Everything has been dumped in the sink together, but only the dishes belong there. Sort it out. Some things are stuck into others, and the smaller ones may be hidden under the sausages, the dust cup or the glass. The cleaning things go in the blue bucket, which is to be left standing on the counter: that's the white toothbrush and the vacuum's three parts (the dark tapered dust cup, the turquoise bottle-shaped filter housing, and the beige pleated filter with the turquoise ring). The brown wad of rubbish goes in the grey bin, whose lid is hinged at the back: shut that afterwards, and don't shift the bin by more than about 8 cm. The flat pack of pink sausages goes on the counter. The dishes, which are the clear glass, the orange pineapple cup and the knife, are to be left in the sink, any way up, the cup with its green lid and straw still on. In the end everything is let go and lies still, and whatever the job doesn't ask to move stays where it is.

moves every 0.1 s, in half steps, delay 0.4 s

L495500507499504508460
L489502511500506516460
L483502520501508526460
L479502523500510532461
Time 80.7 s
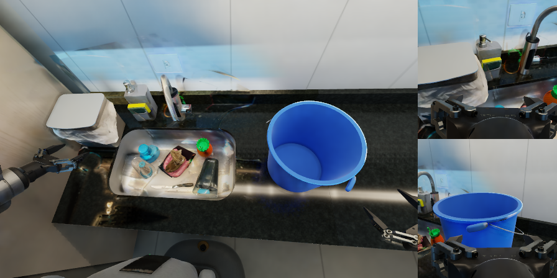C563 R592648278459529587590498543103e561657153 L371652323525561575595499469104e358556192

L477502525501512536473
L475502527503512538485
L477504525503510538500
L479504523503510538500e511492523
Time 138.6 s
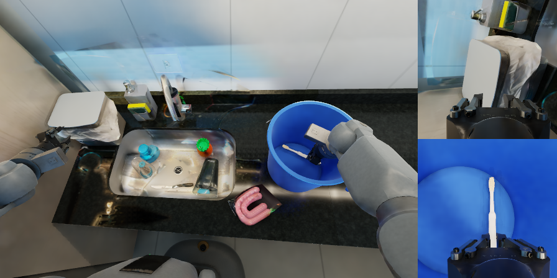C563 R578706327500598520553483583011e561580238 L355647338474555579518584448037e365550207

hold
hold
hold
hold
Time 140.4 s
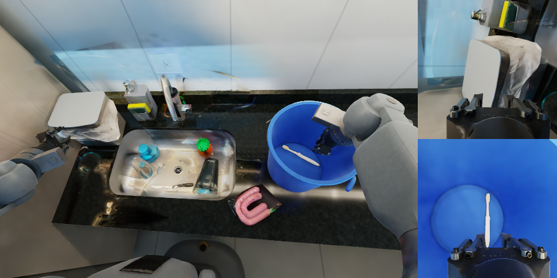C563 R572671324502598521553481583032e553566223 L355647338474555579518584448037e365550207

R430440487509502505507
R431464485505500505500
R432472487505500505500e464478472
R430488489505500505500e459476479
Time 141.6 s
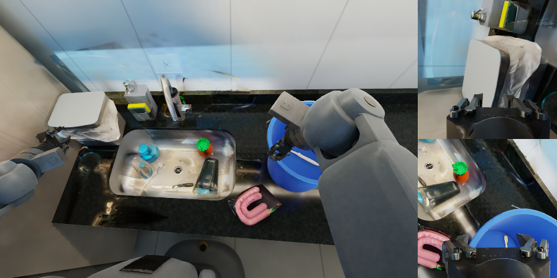C563 R532644317491594534559477577083e538555201 L355647338474555579518584448037e365550207

R432528491499500506500e457482510
R430528491499498506500e451480510
R436530492501498506500
R435530494501500508500
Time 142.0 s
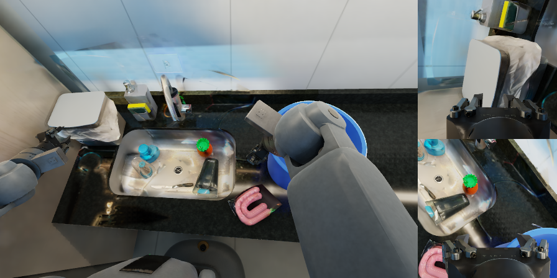C563 R518648317487593535560479577083e531551202 L355647338474555579518584448037e365550207

R430530493499500506500
R430530493499498506500e479492521
R435532494499498506500
R435532496499498506500
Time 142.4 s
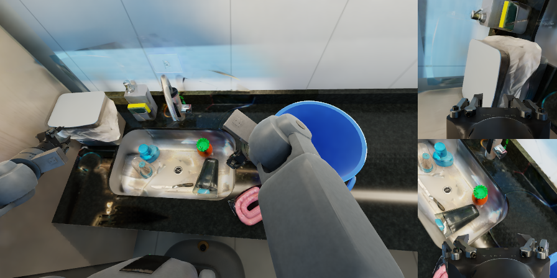C563 R504653316482592536562482577083e525549204 L355647338474555579518584448037e365550207

R433532497501498506500
R433532497501498506500
R433534495499500506500e507504535
R433534497499500506500e513506541
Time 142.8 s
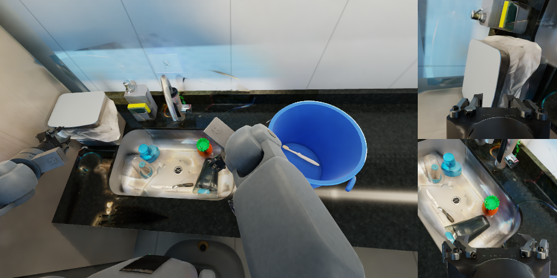C563 R490658316477590536562485577083e522548208 L355647338474555579518584448037e365550207

R433532497499498506500
R433532499501498506500
R436534500501498506500e507510552
R437536498499498506500e518516558
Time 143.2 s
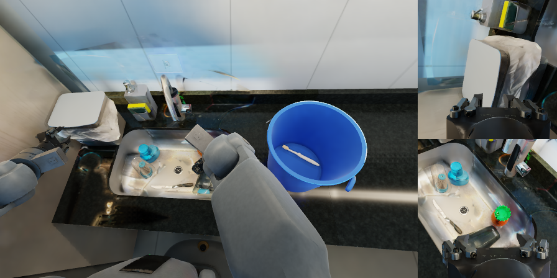C563 R477664317474589537563487576083e521548215 L355647338474555579518584448037e365550207

R433534499499500506500
R432534501501500506500
R436536500501498506500e504522564
R440538502e516530573
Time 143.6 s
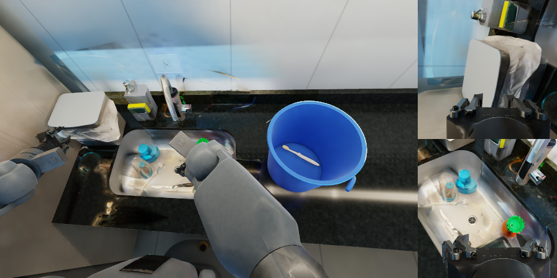C563 R463671317470588538563489577083e520549224 L355647338474555579518584448037e365550207

R434536503499500506500
R434534505499500508500
R438536506501498506500e497536571
R439536508501500504500e508546578
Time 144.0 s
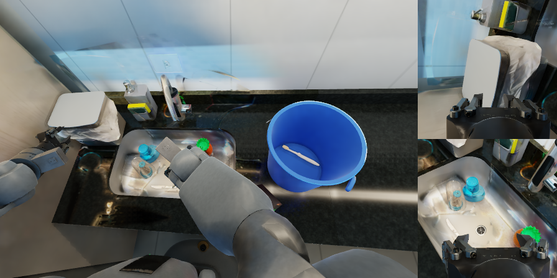C563 R450678318466586538564491576083e519552236 L355647338474555579518584448037e365550207

R434534505499500508500
R434534507501500508500
R439538508e489552570
R439536508501500504500e502564574
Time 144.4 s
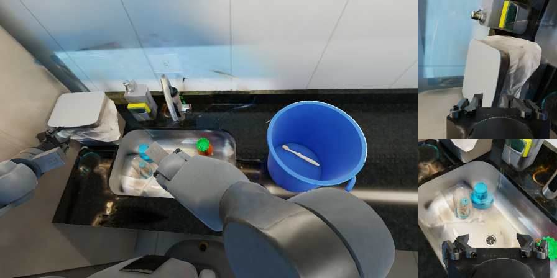C563 R437685319463585539564493576083e517558250 L355647338474555579518584448037e365550207

R437536508499500508500
R439534510501500508500
R447530509e491560554
R463520507e514562549
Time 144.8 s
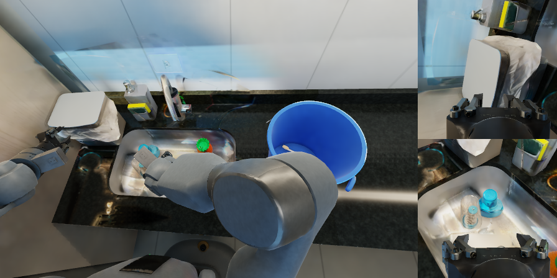C563 R425693321460583539565495576083e514567264 L355647338474555579518584448037e365550207

R468516504499500504500
R472514506
R475514507501500504500e510548529
R478510505e522556529
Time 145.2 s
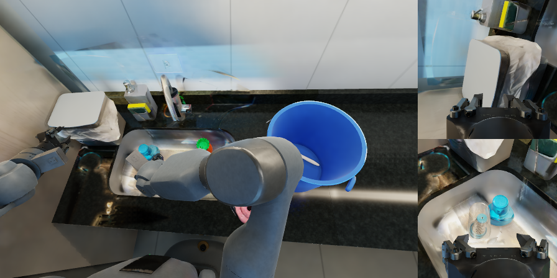C563 R413699323458581540565496576083e511578275 L355647338474555579518584448037e365550207

R486510502
R486504504
R493502505e516536516
R492504503e523546519
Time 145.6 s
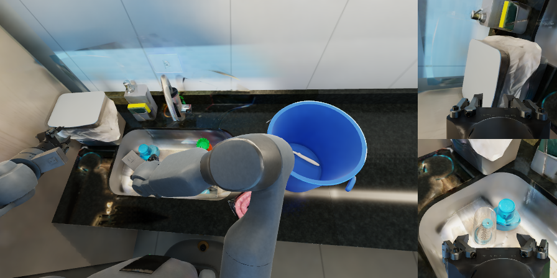C563 R408702323456581540565498576083e512586281 L355647338474555579518584448037e365550207

R490506501
R488506502501500504500
R492504503e511532511
R498502500e511528509
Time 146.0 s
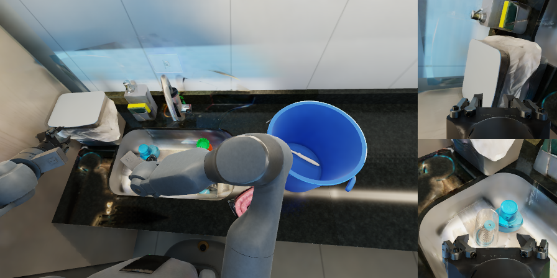C563 R406704324456580540565498576083e514593284 L355647338474555579518584448037e365550207

hold
hold
hold
hold
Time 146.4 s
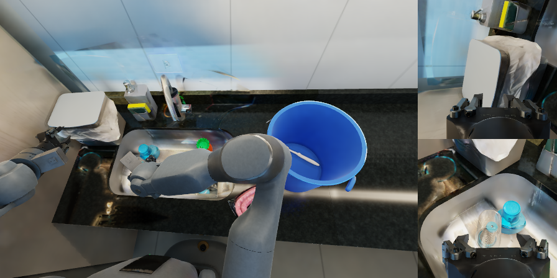C563 R404705324455580540565499576083e516599286 L355647338474555579518584448037e365550207

R489518511
R478536519
R471554522
R467558528e478582529
R468560530e481594527
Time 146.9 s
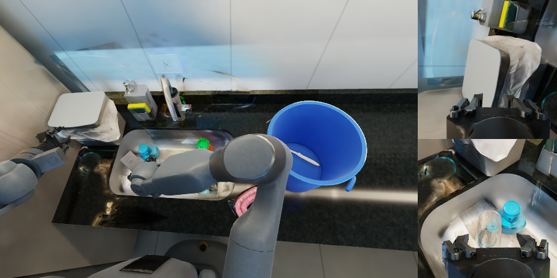C563 R403705325454580540565499576083e516601287 L355647338474555579518584448037e365550207

R471552522
R472540518
R480528515e491556509
R489522511e505560507
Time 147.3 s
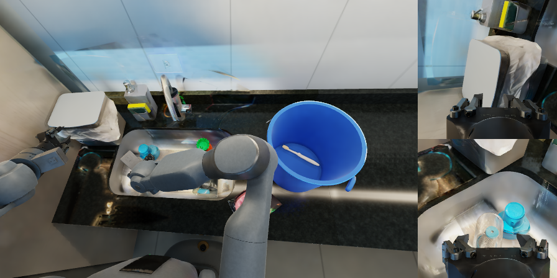C563 R398715330454580540564498576083e511610291 L355647338474555579518584448037e365550207

R494512503498502500460
R498502502500502500460
R498498498500502500460
R497502496500500500460
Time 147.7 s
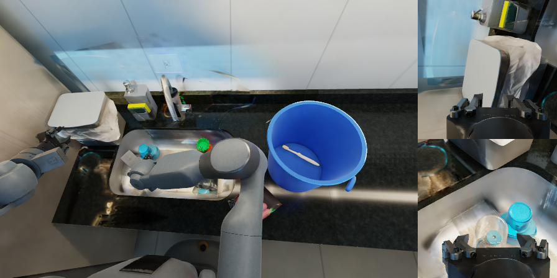C563 R393722333454580540564498577083e508621294 L355647338474555579518584448037e365550207

R496502497500500500460
R496500497500500500460
R497456496
R498412498
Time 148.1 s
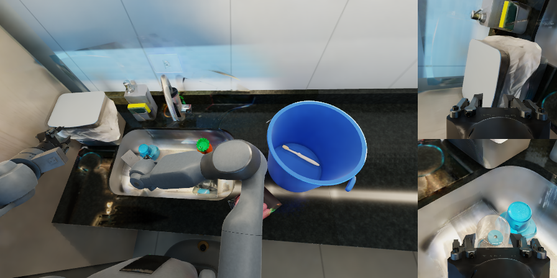C563 R393723334455580540566499576060e509624294 L355647338474555579518584448037e365550207

R495376507e527452490
R497374508e524450487
R497400504
R497420506
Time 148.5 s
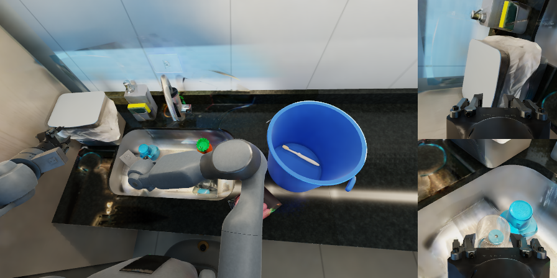C563 R393719333456581539565499576060e509622294 L355647338474555579518584448037e365550207

R501460506
R501482506
R503494504
R503494504
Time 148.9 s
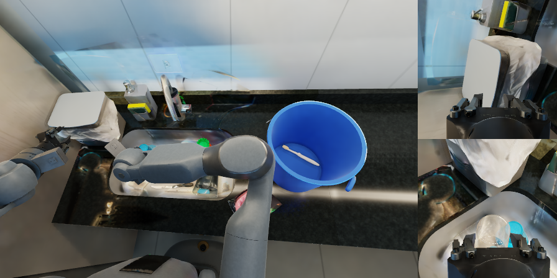C563 R393698333455580540565499576060e512613292 L355647338474555579518584448037e365550207

R503494504
R501494504
R501496504
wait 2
R522498501
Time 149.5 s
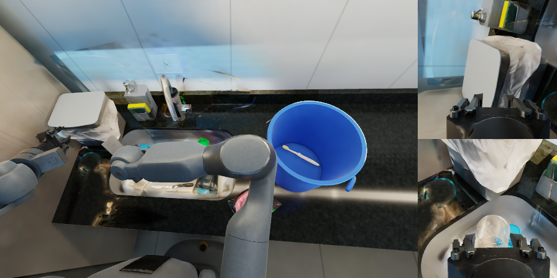C563 R393695334455580540565499576060e514611291 L355647338474555579518584448037e365550207

R544500500
R564504498
R570510493
R572516493e557476474
R570522495e551474473
R566528497
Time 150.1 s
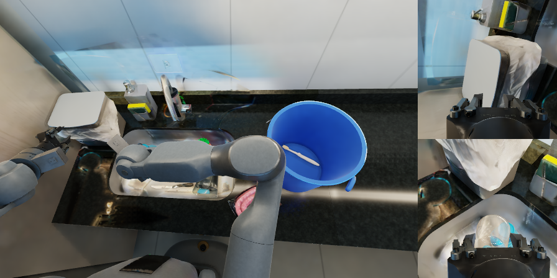C563 R399694334455580541566499575060e519610289 L355647338474555579518584448037e365550207

R564536500
R558544498
R556552499e534500481
R550556497e524500487
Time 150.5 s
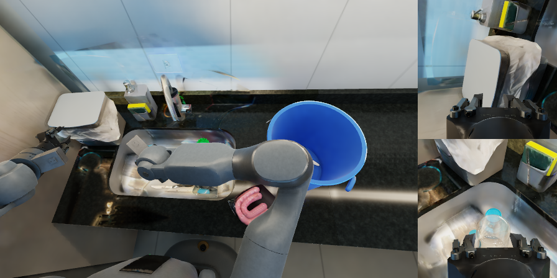C563 R413697334455580541565498576060e530607285 L355647338474555579518584448037e365550207

R546556500
R528536500
R518538496
R512536498
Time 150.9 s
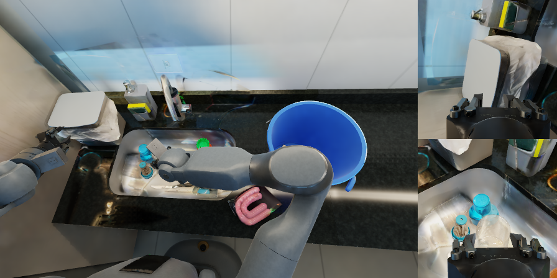C563 R425705335455580541565498576060e539609281 L355647338474555579518584448037e365550207

R518542496
R512532500
R506526501
R504524499
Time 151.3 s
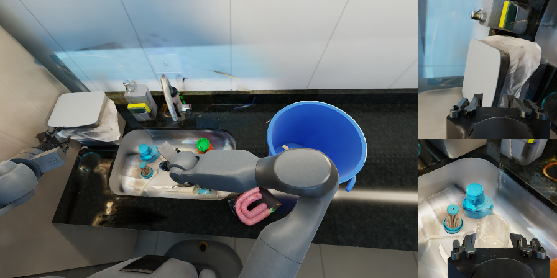C563 R430712335455580541565498576060e542611280 L355647338474555579518584448037e365550207

R502520498
R502518498
R500514498
R500516498
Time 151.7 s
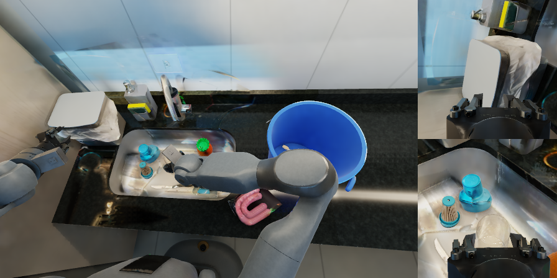C563 R433718335455580541565498576060e542614281 L355647338474555579518584448037e365550207

R497518496
R499516496
R497510496498498500522
R498504498498498500522
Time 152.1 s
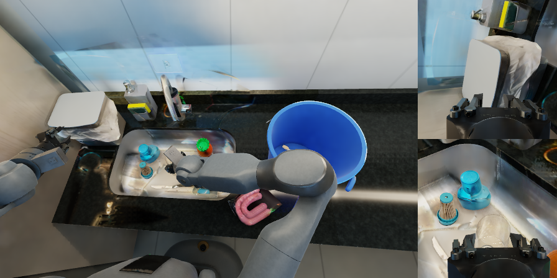C563 R433721335455580541566498575060e542616281 L355647338474555579518584448037e365550207

R500504498500500500519
R499504496500500500507
R499506496
R499506496
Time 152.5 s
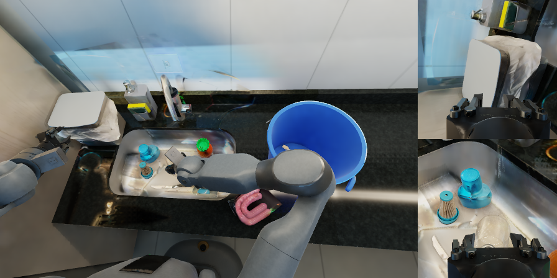C563 R433722335455580540565499576068e542617281 L355647338474555579518584448037e365550207

R500504498
hold
hold
hold
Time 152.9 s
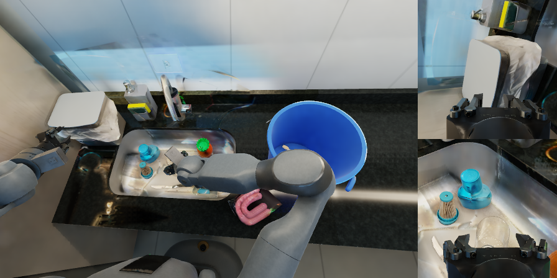C563 R433722335455580540565499576080e542616281 L355647338474555579518584448037e365550207

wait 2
R509458489
R517418480
R491416477502498500487
R460444471502496500487
R439480468500496500490
R432496475
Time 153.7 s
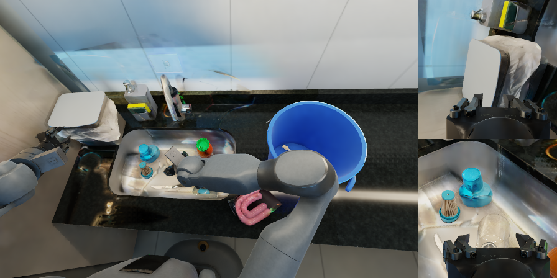C563 R434718333455580539566500576080e543615280 L355647338474555579518584448037e365550207

R431512479500496500500
R431518485
R440524492498498498500
R449522493
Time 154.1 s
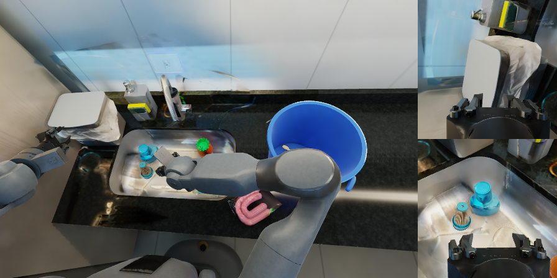C563 R427709328455580540565499576069e540609280 L355647338474555579518584448037e365550207

R462518499
R480510499
R484510502
R482510502e495532507
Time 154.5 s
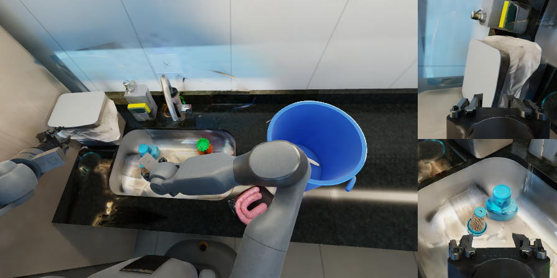C563 R414714325455581538563499578068e529612287 L355647338474555579518584448037e365550207

R480512499e495536509
R484510498
R488508502500498500500
R488506502
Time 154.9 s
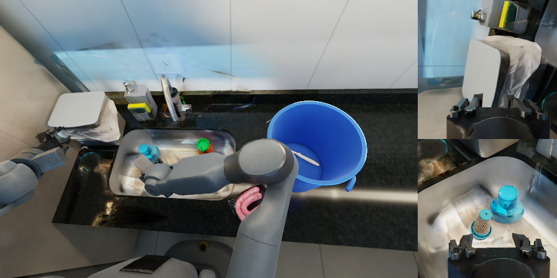C563 R409717325455581538563499577068e524615289 L355647338474555579518584448037e365550207

R490508501e499526504
R490508499e501530504
R492506499
R496500503
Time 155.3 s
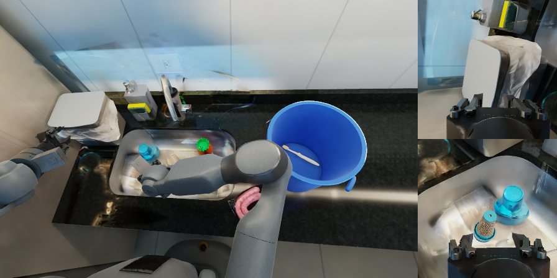C563 R406719325454581538563499578068e522620291 L355647338474555579518584448037e365550207

hold
hold
hold
hold
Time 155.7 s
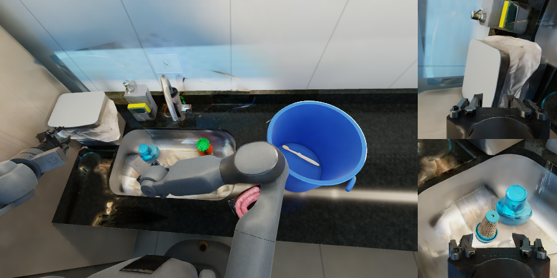C563 R404721325455581537563499578068e521624291 L355647338474555579518584448037e365550207

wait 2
R489518509
R478536517
R471554522
R469558528e467558508
R469560528e469560506
R475550523
R478540519
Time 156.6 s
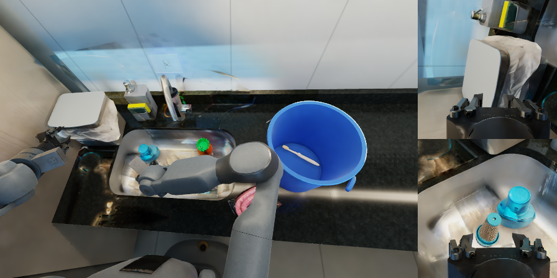C563 R401725327454581537562499578068e518628292 L355647338474555579518584448037e365550207

R492522513500500500460
R499508504500500500460
R502502502500500500460
R502502502500500500460
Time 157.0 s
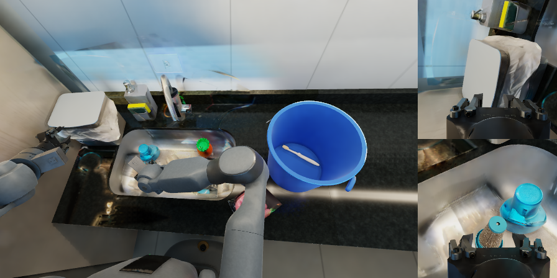C563 R394735332454581537562499578068e511636294 L355647338474555579518584448037e365550207

R502502502500500500461
R502500502500500500461
R502458500
R502414500
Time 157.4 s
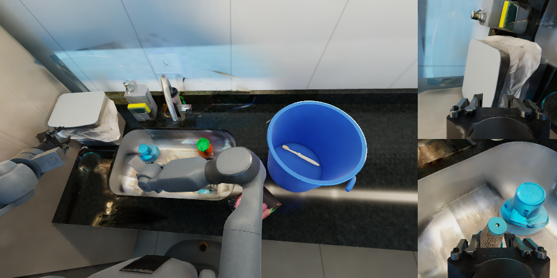C563 R394737333454581537562499578039e510638294 L355647338474555579518584448037e365550207

R498382498
R503382490
R506382483
R506378483
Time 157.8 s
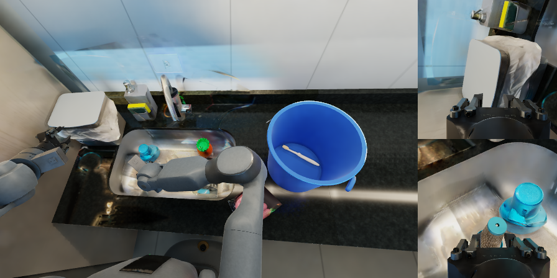C563 R394733332455581537562499578039e511635294 L355647338474555579518584448037e365550207

R504392483
R504408487
R503446492e504442487
R501470496e496450488
